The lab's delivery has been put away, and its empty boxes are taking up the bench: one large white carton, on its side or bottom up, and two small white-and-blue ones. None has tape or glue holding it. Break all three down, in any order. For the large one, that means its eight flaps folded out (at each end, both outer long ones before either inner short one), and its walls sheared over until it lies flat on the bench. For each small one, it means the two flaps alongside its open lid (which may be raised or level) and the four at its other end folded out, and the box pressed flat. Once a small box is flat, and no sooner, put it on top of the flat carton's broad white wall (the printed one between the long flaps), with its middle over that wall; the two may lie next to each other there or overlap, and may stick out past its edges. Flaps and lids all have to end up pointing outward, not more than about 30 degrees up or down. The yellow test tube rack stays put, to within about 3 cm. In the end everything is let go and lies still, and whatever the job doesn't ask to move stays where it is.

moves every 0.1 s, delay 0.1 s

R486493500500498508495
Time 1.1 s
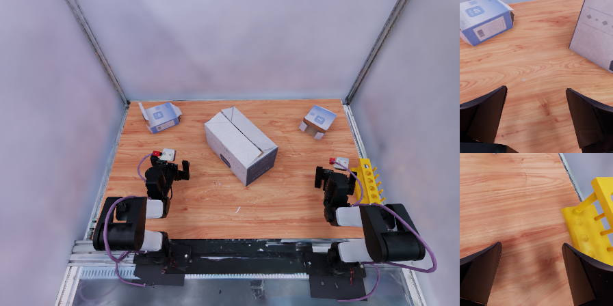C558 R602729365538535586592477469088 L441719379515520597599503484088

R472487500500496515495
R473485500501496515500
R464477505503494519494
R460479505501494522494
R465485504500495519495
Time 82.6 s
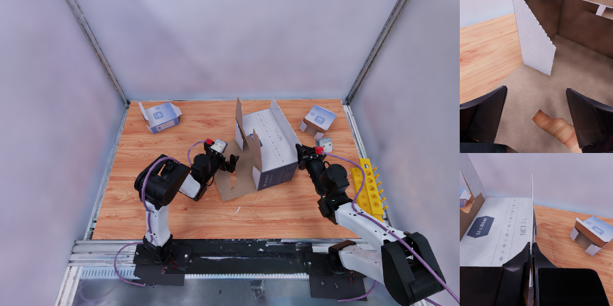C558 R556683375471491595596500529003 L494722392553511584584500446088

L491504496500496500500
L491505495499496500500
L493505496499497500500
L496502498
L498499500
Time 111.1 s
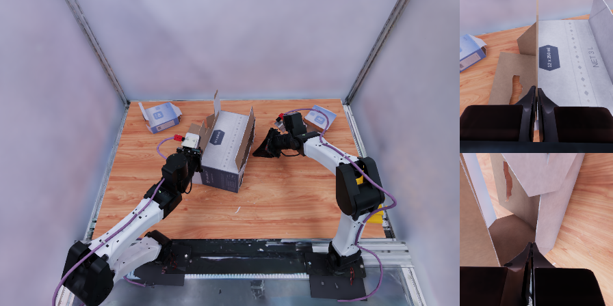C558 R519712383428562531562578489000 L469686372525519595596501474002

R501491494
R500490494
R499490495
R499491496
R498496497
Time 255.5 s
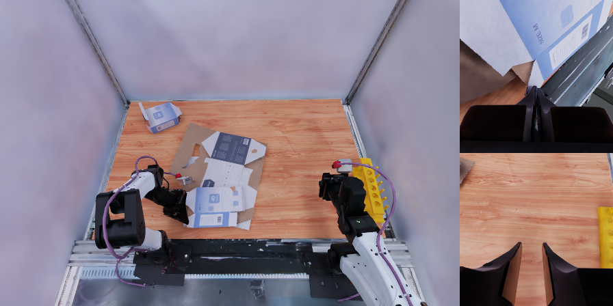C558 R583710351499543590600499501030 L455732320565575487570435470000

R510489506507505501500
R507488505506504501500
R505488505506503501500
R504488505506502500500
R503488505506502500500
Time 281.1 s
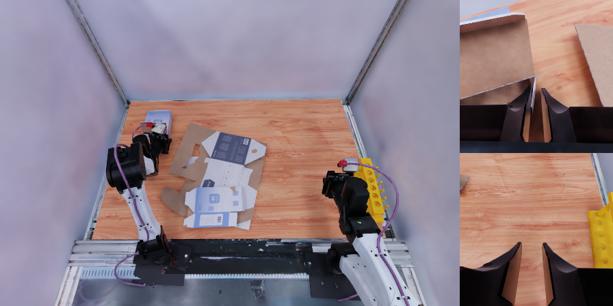C558 R586707353504538592600500495030 L423735419529525592594508468013

L496494505500498502488
L499495504501499501494
L500495503
L502495502
L505480502
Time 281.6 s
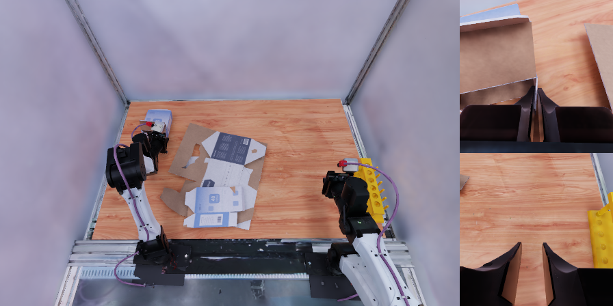C558 R586707353504538592600500495030 L420735420525527593596509472003

L507466501
L517451500
L524439499504501500498
L520454500503500500498
L511476499
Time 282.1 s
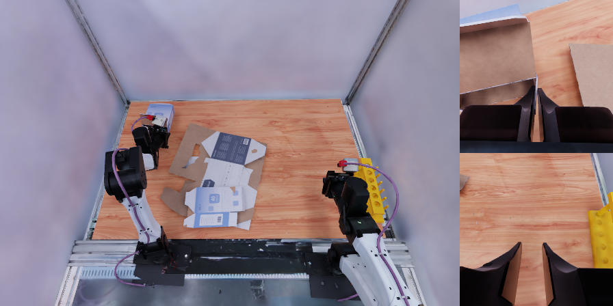C558 R586707353504538592600500495030 L426721420526526593595511470003

L500498500
L496508500498498498498
L496505501
L496502502
L497502502
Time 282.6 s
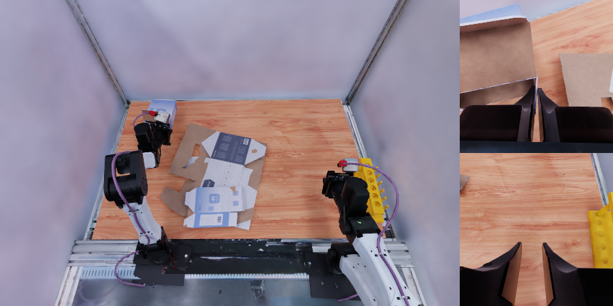C558 R586707353504538592600500495030 L429717419526527593595511470003

L498502502
L498501502
L498500502
L498499501
L498498501
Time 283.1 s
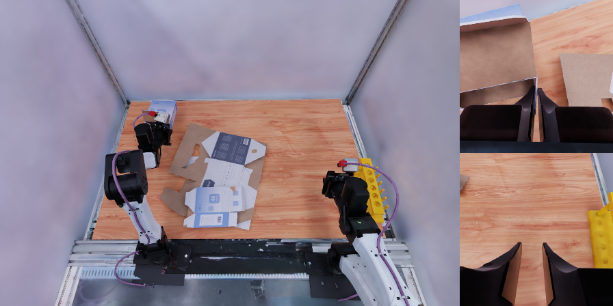C558 R586707353504538592600500495030 L428718419526527593595510470003

hold
hold
L501501499
L501502499
L501502499
L501502499
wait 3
L516499497
L531497495499502500498
L544496492
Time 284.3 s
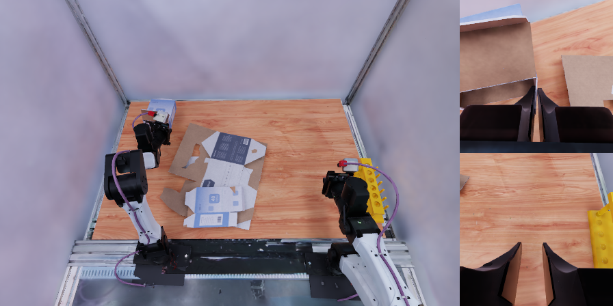C558 R586707353504538592600500495030 L428718420526525593595510471003

L537496492
L536492490499500500498
L532485491500498501498
L537481490500498501498
L545483488
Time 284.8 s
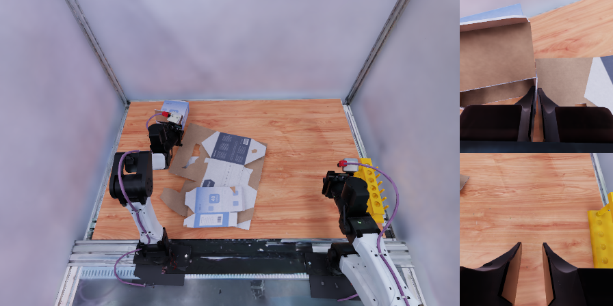C558 R586707353504538592600500495030 L443718419530527592594510467003

L548487487498500500498
L544491486497498500498
L526495489497497500498
L526493489498496500498
L528490490499496500498
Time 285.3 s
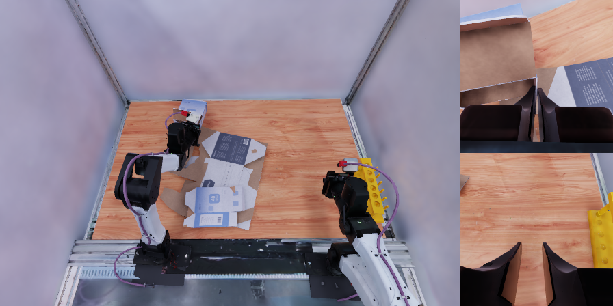C558 R586707353504538592600500495030 L462716416534528590592510462003

L537487489499497501498
L545487487
L545485487
L542482490502496499498
L540481493503495499498
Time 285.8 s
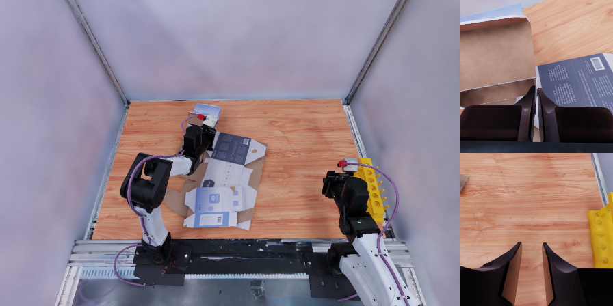C558 R586707353504538592600500495030 L478718410536532588591510459003

L541482494503494499498
L541486493502494499498
L527491496501494500498
L526498495499494501498
L527502494499494501498
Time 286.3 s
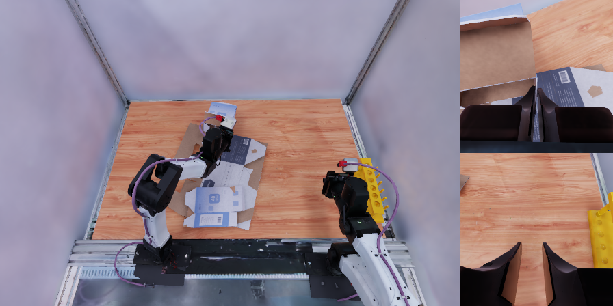C558 R586707353504538592600500495030 L495713407536528589591511459003

L536501492499495501498
L545499489499496501498
L546498488499496501498
L543497490500495501498
L525499494500494501498
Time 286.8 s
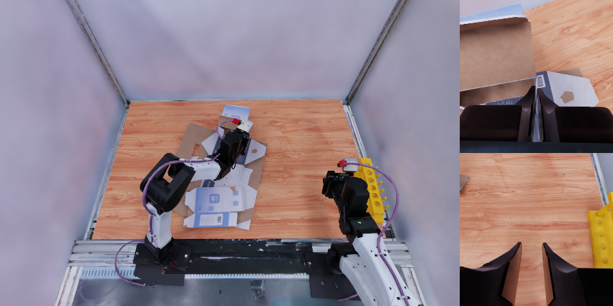C558 R586707353504538592600500495030 L511714404536528589591511460003

L524501494499494501498
L527501493499494501498
L537499491499495501498
L545498487499496501498
L545500485499497502498
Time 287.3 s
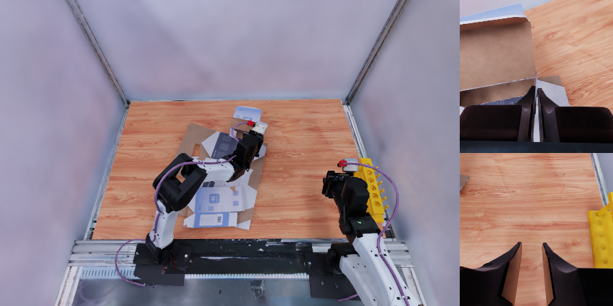C558 R586707353504538592600500495030 L524714401535528590592511461003

L542501486499496502498
L524502491499495502498
L523506491499494503498
L525509490499494503498
L534510489499493502498
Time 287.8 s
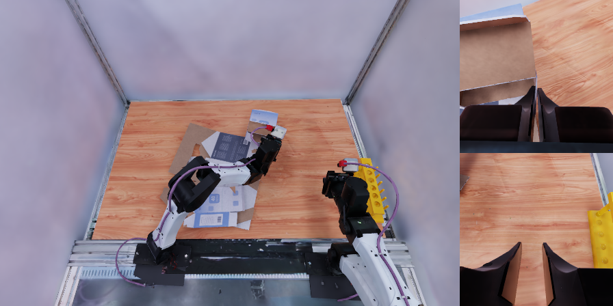C558 R586707353504538592600500495030 L539715398535528589591511461003

L541514484499495502498
L541516482499495503498
L538516483499494503498
L535516485499493503498
L532516486499493503498
